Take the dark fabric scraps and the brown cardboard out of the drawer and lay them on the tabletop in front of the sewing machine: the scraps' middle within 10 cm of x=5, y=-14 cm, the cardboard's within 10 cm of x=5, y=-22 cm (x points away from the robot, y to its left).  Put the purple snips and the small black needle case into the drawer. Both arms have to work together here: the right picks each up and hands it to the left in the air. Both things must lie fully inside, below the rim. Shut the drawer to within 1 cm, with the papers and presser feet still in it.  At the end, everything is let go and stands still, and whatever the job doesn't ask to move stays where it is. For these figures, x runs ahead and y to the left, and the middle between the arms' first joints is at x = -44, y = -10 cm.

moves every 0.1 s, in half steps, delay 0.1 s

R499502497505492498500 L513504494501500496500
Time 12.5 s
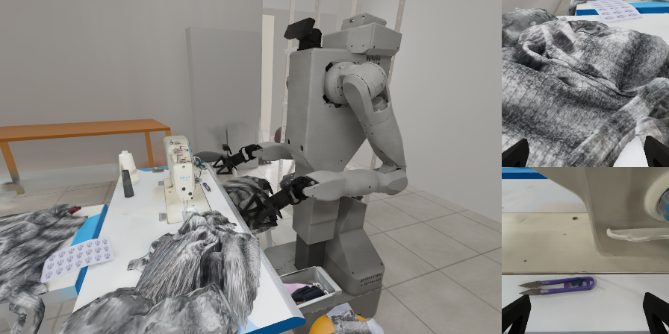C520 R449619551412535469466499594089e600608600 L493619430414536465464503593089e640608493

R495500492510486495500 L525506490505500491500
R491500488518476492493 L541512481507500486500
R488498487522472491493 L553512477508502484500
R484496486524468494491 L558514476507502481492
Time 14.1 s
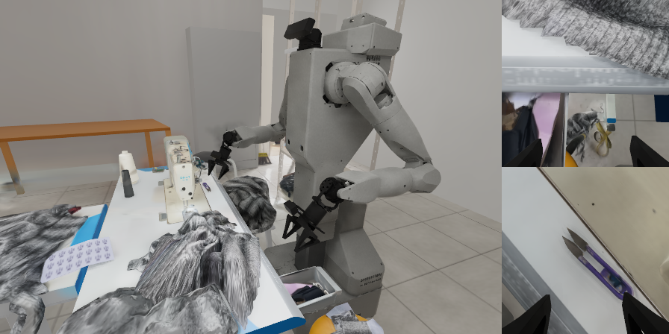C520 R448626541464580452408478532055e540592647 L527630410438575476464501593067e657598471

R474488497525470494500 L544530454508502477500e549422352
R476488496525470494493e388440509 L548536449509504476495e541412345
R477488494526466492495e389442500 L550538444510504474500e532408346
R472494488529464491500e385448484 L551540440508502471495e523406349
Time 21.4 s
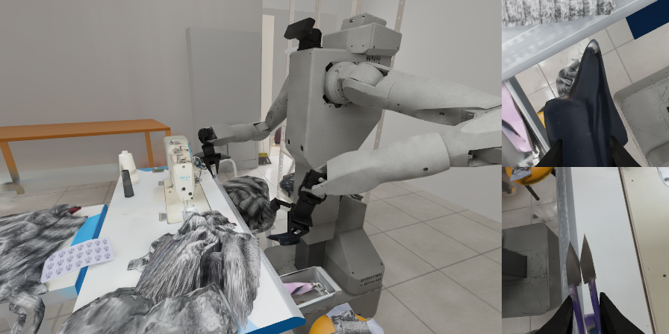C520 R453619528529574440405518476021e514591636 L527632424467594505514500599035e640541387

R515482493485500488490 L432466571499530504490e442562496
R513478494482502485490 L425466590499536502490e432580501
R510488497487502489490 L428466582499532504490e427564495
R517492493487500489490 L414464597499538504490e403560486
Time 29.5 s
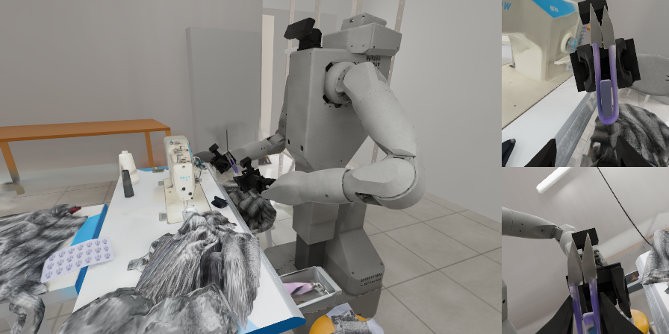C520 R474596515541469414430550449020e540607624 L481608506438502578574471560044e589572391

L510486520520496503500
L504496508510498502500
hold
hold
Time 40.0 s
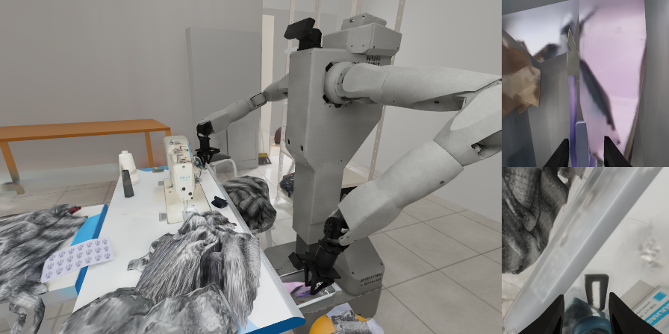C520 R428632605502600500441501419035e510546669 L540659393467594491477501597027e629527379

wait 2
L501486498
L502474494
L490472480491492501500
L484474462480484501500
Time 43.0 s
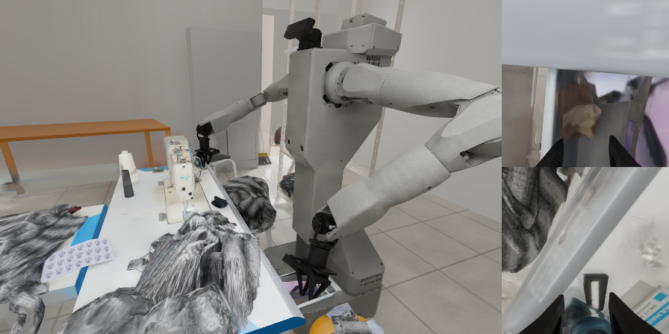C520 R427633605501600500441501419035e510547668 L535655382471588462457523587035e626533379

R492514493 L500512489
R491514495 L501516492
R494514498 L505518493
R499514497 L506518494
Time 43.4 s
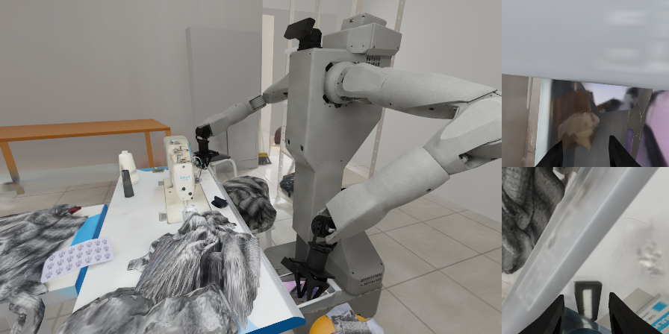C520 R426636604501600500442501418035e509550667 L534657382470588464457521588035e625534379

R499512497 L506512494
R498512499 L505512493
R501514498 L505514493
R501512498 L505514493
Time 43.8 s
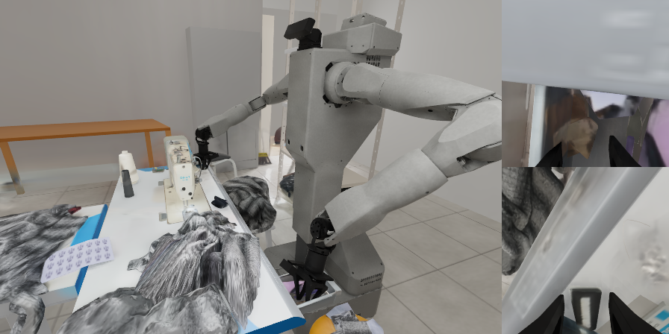C520 R426638604501600501442501418035e509552666 L533659381470588464457521588035e625536379

R502508501 L506508494
R500504500 L508506495
R500504500 L508504495
R498504499 L508504495
R498504499 L510504495
L508504495
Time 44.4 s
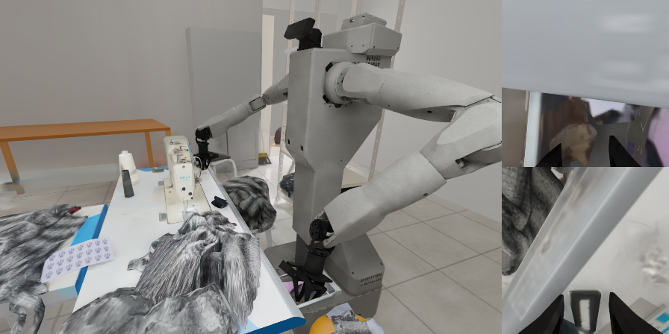C520 R426639604501600501442501418036e509552666 L532659381469588464457521588035e624537380

L508504496
L507504498
L504502499
hold
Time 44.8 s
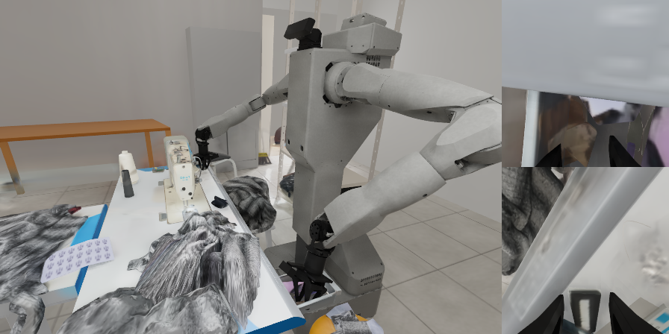C520 R426639604501600501442501418036e509552666 L532660381469588463457522588035e624537380

R500504500
hold
R498504499500500500463 L502502501501500498465
R498504499500500500463 L502502501501500498465
R498502493497500501479 L497500503502502501473
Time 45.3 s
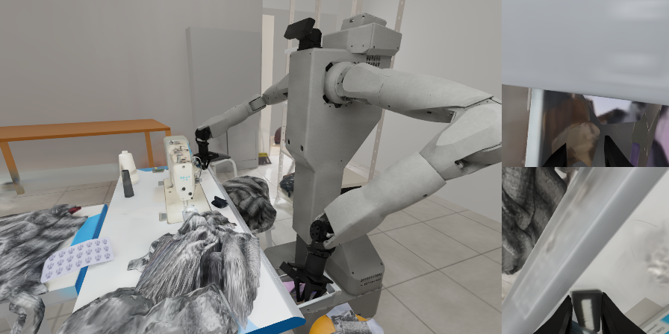C520 R426639605502600502442502418022e509552666 L533660381470588462457522587028e624537380

R499500496497500501479 L497498503502502501473
R498500495497500501479 L497498501502500501473
R498500495
R498498495 L497500503
R498500495
R498500495
R497500497
hold
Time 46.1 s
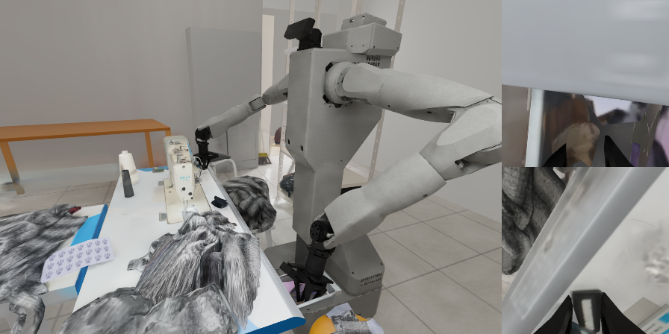C520 R426639605501600501443502418022e509552666 L533660381470588463457522587028e624537380

hold
hold
R506496496 L507492505
R512494490 L512484507
R517482487 L516460510498504499490
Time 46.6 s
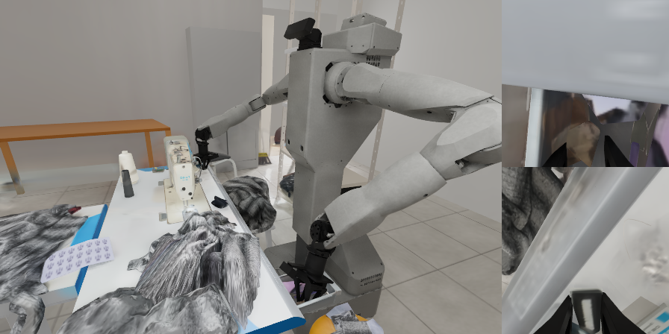C520 R426639604501600500443500418022e509552666 L533660381469588463457522588028e625536380

R524470485 L517436512498508499490
R520476492 L510446508
R526464488498502493490 L500428511497512501490
R537448475494506487490 L488404521497522501490
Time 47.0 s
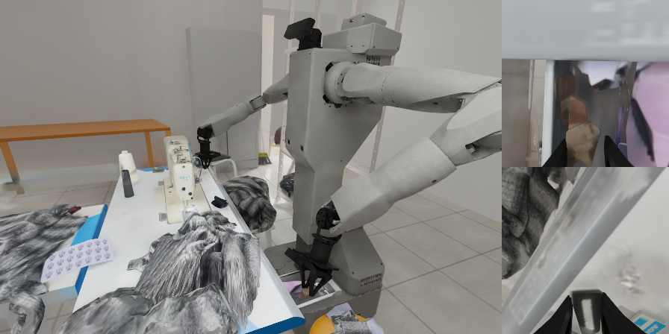C520 R430635599501600498443499418022e509550667 L537651385469588465461522590028e628527379

R539452474491506484490 L474412548499524502490
R537470479489506483490 L469430540495520502490
R540482485489506483490 L472456547496518501490
R529490498496504488490 L480476544499512502490
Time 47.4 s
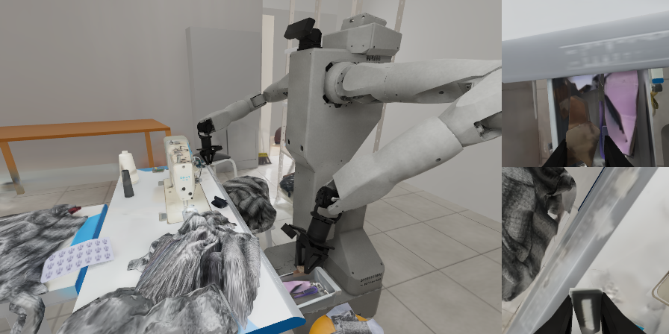C520 R436627592511599488439497421022e510547668 L533636392464588469475523594028e630519379

R530490494496504488490 L477482547499510502490
R535488485493506485490 L470484555499514502490
R543484481490506481490 L463482567499516502490
R528488493494504487490 L468484554501512503490
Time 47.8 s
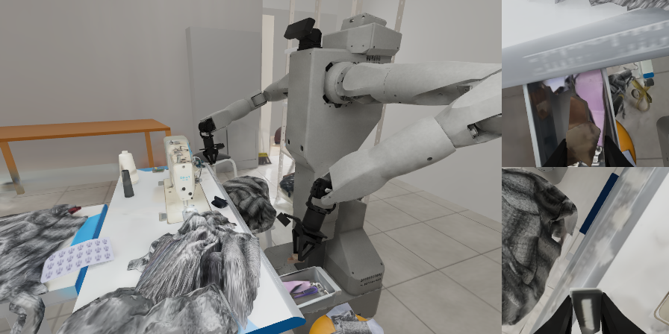C520 R442625588519596480436497424022e510546669 L530634402463589473484523596028e629522379

R526486492494504487490 L469484550499512502490
R530482483491506484490 L469482557497514501490
R536480477490506481490 L462480563499516504490
R526488488494504487490 L468484554502512505490
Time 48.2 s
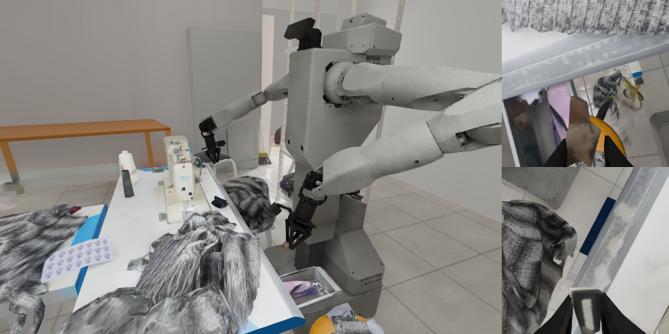C520 R447622584527592471432497427022e511545670 L525631413461589476494523597028e627527378

R520490492495504485490 L471484551501512503490
R518488492492504482490 L469482557497514501490
R517486489490506481490 L459478566499516504490
R510492495493504489490 L467484556501512504490
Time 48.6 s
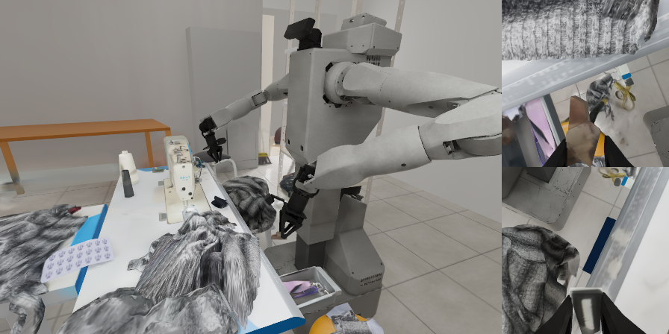C520 R451619580535586464429499430022e511545670 L520629424459589481503523597028e623534379

R513496494492502487490 L468486552501512504490e484550509
R513492492489504483490 L465486555499514504490e479558511
R514490490488506481490 L464488570499516502490e469568514
R512494496494502487490 L481500565503512499490
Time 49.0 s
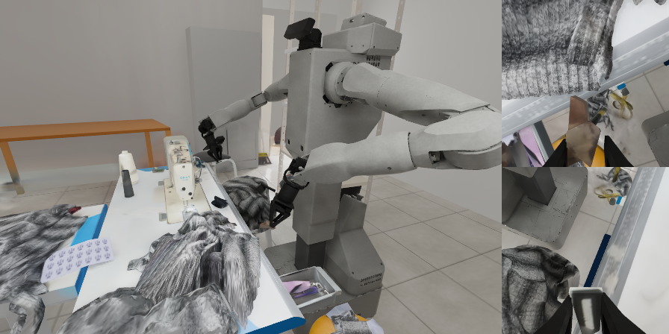C520 R453617578541579455426501433022e511546669 L512625432454587483511525596028e619543380

R510494495494502487490 L473496563504512501490
R512490490489504483490 L464492559500514500490
R512490490485506482490 L456488563499516502490
R510496497491502488490 L462488552502512505490
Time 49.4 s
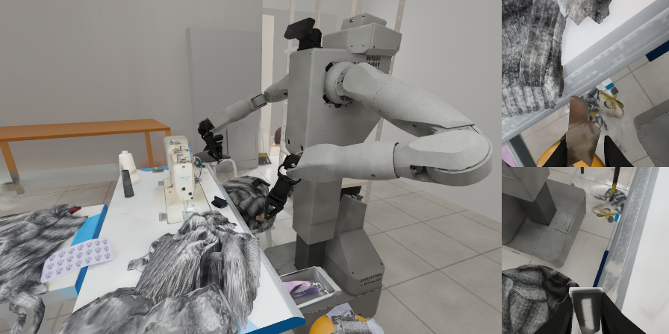C520 R454615575546571447423502436022e511548669 L508625445455589489522522595028e613553382

R512496496494502487490 L465492549501512504490
R512490490489504483490 L460496552497514501490e441534511
R511488487486506480490 L449494560499516502490e428534512
R510494495492502487490 L452488551501512504490e435522509
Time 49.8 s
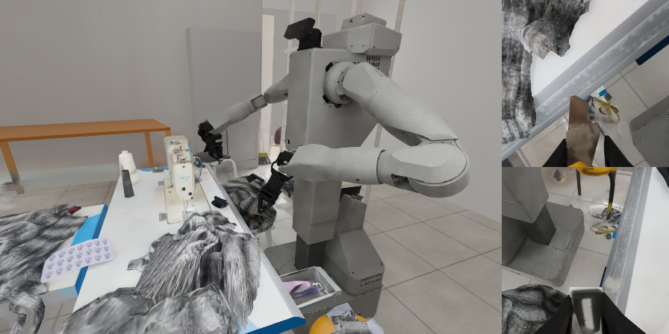C520 R455614573550562440421505439022e512550668 L503626456455589494531522593028e605561385

R511494493494502487490 L447484547500512506490
R510488489489504483490 L448490549499514504490
R511488487487504483490 L446498555499514504490
R510496495492502487490 L460496547501510504490
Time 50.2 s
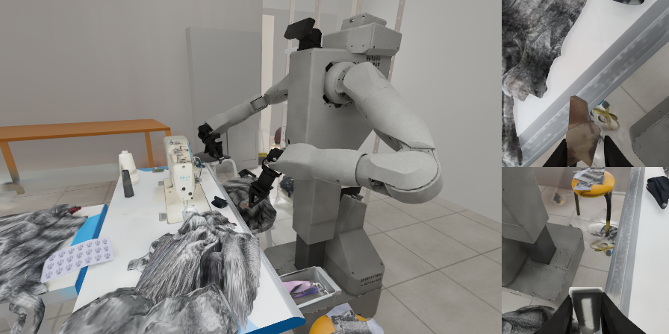C520 R456612570553552433419507442022e512552667 L495625465454589498539522589028e593566387

R511494493492502487490 L456490546501512504490e425492503
R508490490489504483490 L451494548499514502490e411486504
R511488487487504483490e497504497 L435494555499518504490e395484509
R511494493492502487490e496498499 L441488547498514506490e407484509
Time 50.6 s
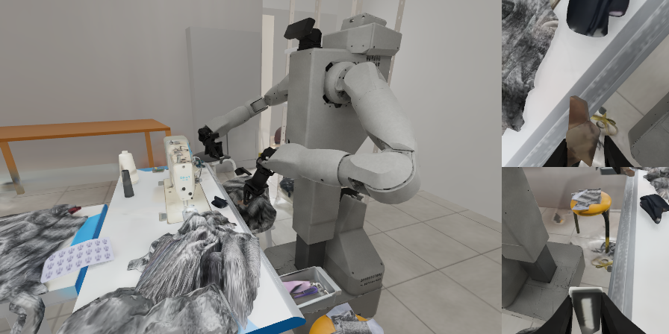C520 R457610567555541427418511444022e512554666 L489627474455589502547522585028e581567389

R508492495492502487490 L438484559500514506490e407488517
R502484490488504487490 L439488557501514504490
R503482486485504484490 L438492560501516504490
R512492491491500488490 L458494545499512504490
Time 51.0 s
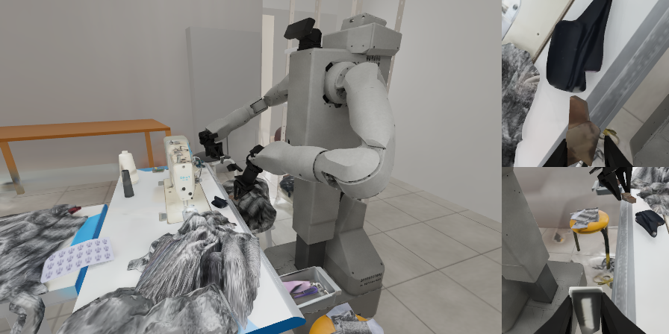C520 R458608565555529422417514447022e512556666 L479626485454589508555521581028e565565392

R512494490492502487490 L463496544499512504490e428474517
R512490490489504483490 L454498549499514502490e418470521
R511486487485504482490 L437492558499516504490e408472531
R512496491490502486490 L442484543500510506490
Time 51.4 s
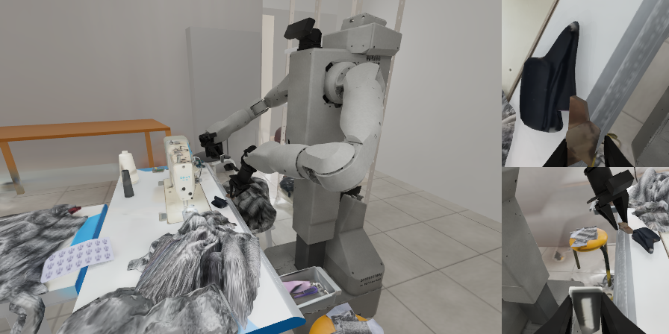C520 R458605562554518418416517449022e513558665 L474630494458590511564521574028e553563396

R511494493490502486490e498500499 L452484551502512507490
R512488491488502485490e498500499 L455496554501514504490
R510488489487504483490 L448504556499514504490e426478539
R503486492491502490490 L461500543499510502490e440476530
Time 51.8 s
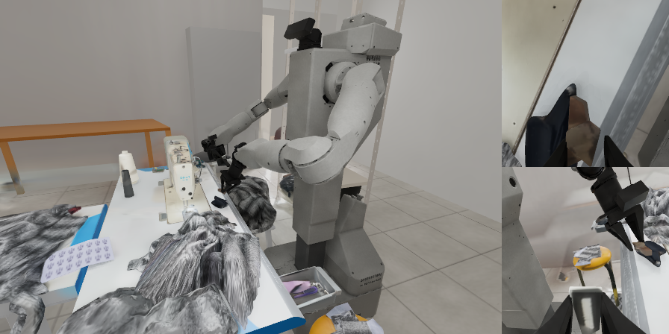C520 R461605559552505415417523450022e514560664 L465629504457589516570521569028e541560402

R505488491490502488490 L453490549501512504490
R511488487487504483490 L450496550501512504490
R513490488485504482490 L448506543498512506490
R513496494491500488490 L469504533501508504490
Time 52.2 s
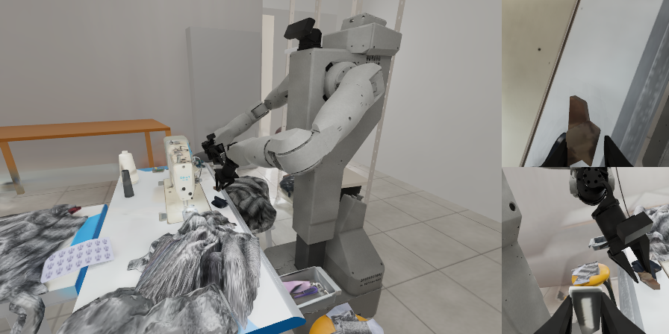C520 R460601556548493413416526452022e515563663 L457630513459589520575521562028e530557409

R510494491491502488490 L479510524
R508488490490502488490 L481516517
R510490491490502488490 L481520510
R511492493490502488490 L486516510
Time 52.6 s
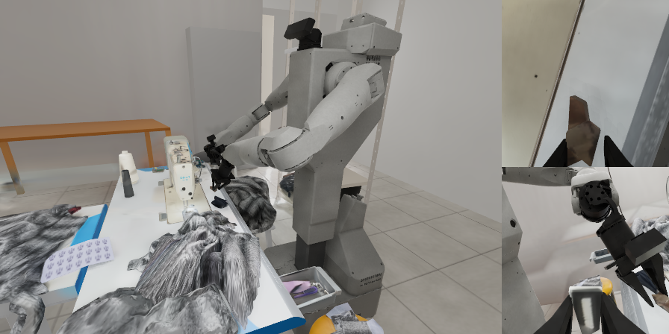C520 R461600554544484412417530453022e516565662 L453632517458588521577522561028e526557413

R510494495493500491490 L490512516
R509496499496498494490e496496501 L494508511
R507492498495498496490e496494501 L495508509e503516510
R506492496495500496490 L494510506e505518510
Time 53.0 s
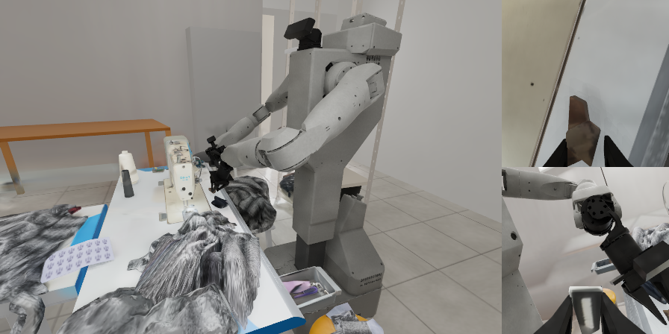C520 R462600553541477412418533453022e517567662 L452635518458588521577522560028e525559415

R501488496493500495490 L495516507
R505488498493500495490 L495512509
R506494500 L492504505499500502518
R506496500 L494498504499500502518
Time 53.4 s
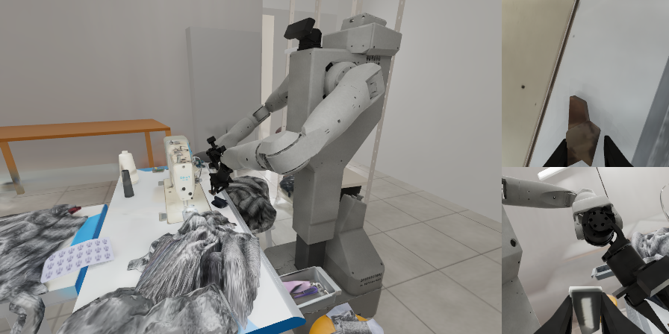C520 R462599552539474412418534454022e517567661 L451637519459589521577522560028e525561416

R506496502 L497496503499500502516
R506496502 L497496503
R506496502 L496496505
R504496501 L496496505
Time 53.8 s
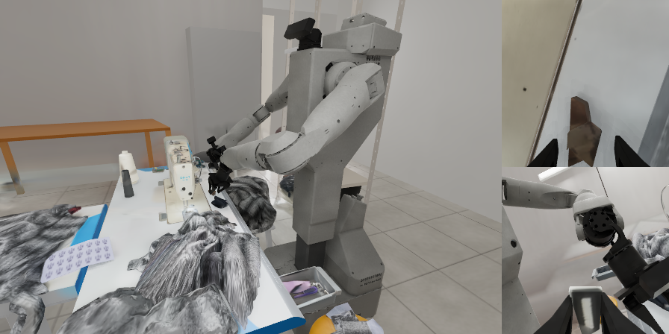C520 R462599552539473412418534454022e517567661 L451637519458588521577522560044e525561417

L497498501
hold
hold
hold
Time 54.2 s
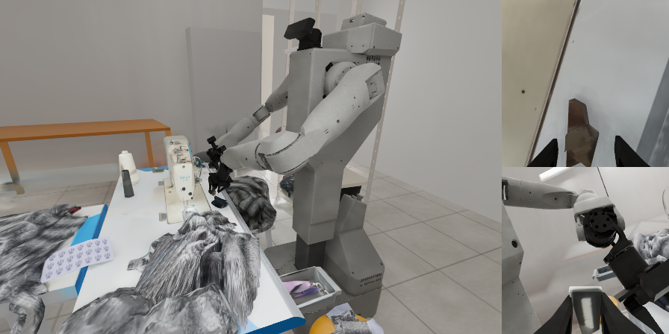C520 R462599551539473412418534453022e517567661 L451637520458588521577522560044e525561417

R503500492 L503474497500500500505
R506500483 L508446495500500500505
R511500470 L521442489514500503500
R514500460 L521448476525500507500
R516500457 L533472457532498505500
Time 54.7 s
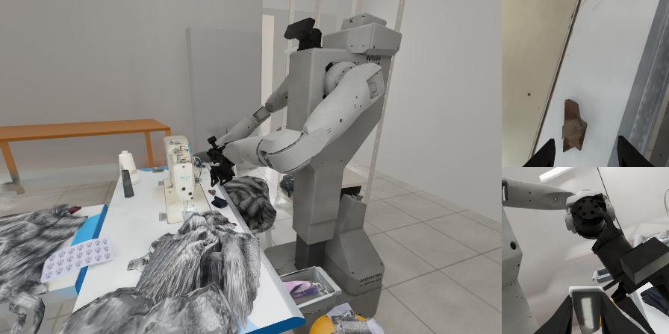C520 R463598548539472412418533453022e517568661 L454628522457586528578519560048e527559413

R517502459 L537484452532498505500
R513500458 L539486457534500506500e604524436
R511496457 L545488463537500505500e613536445
R513496458 L553492466539500504500e620536450
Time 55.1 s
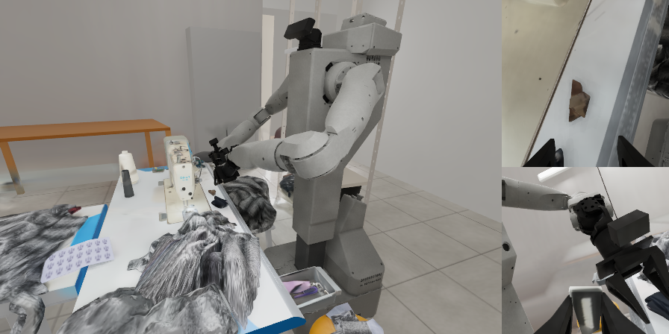C520 R467599541539472412418534453022e517571658 L459622515453575547577509563048e542558400

R515498459 L557494461539500504500
R513500458 L550496456535498504500
R513500458 L544488461535498504500
R513498458 L543482464536500507500e594510475
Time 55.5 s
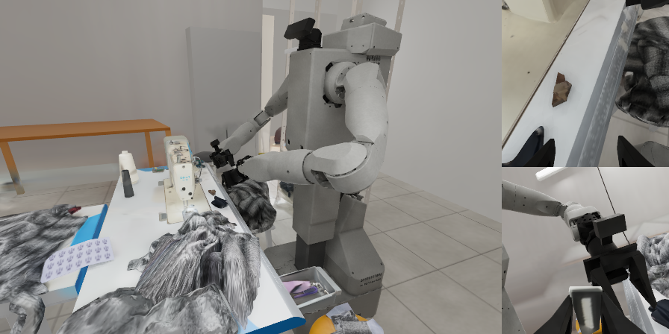C520 R469599533539472412418534453022e517575655 L469619510452557566578493563048e562562392

R513498458 L541480464536500507500e592512480
R513498458e504528476 L548490466538500505500e587508483
R513496458e506528477 L550496467535500502500
R514498456 L540490478535500502500
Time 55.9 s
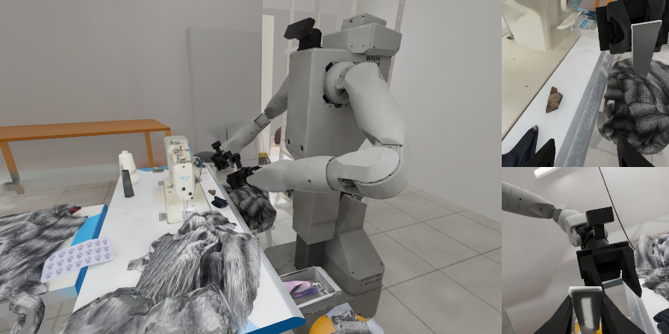C520 R472599525540473412418534453022e517579652 L476613504450534579579483558048e577563388

R516502461 L528482487535498504500
R510502474 L514490490520498503500
R507500479 L509490499515500501494
R505500481 L504482506518500502494
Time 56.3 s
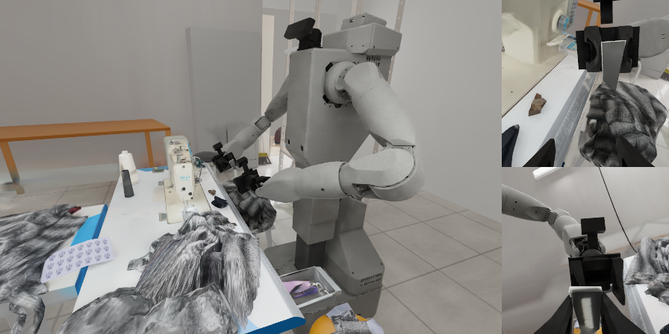C520 R475599519539472412419534453022e518583648 L482611503450517585580473553047e584564387

R503498480 L500480506518500504500
R505498481 L504490508515500501500
R505500485 L504492506511500500500
R503500486 L502488507510500502500
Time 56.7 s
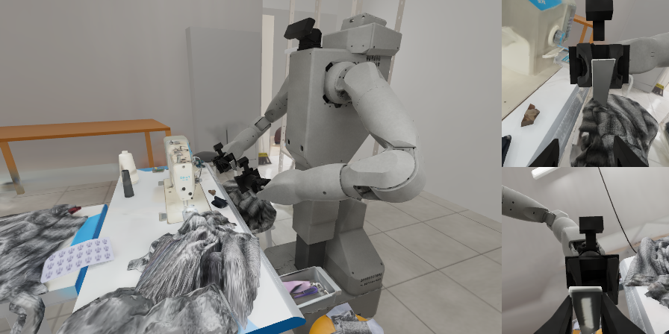C520 R475599516539472412419534453022e518584647 L482608503449508586581469551042e585565388

R504500484 L499486508512500502500e505516508
R504498484 L499486508512500502500e505518510
R502498490 L502496507508500501500
R500500494 L503500503
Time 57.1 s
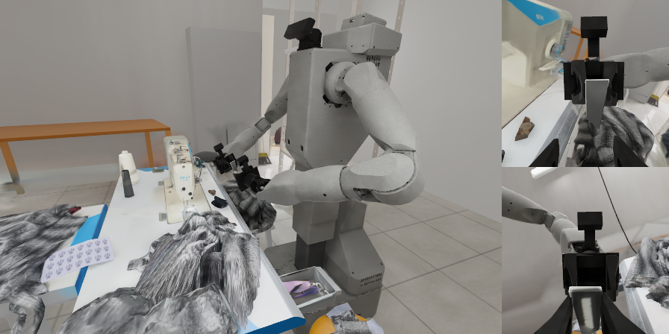C520 R476598514539472412419534453022e517585646 L481604504449500586581467548042e586567389

L502502501
hold
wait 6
L495498515497502503490
L489496526496502505490
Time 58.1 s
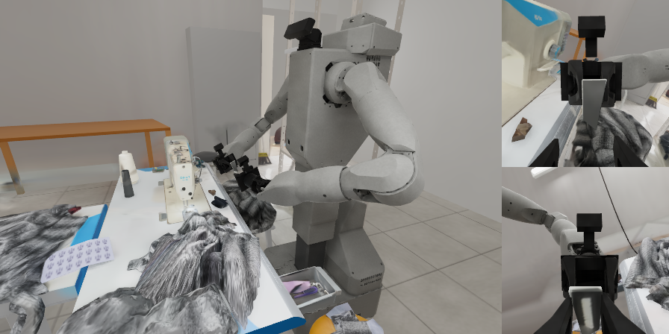C520 R476598513539472412419534453022e517585645 L482604504449499586581467548040e586568389

L487492531497502508495
L490492528497502508500
L491496520
L491498514
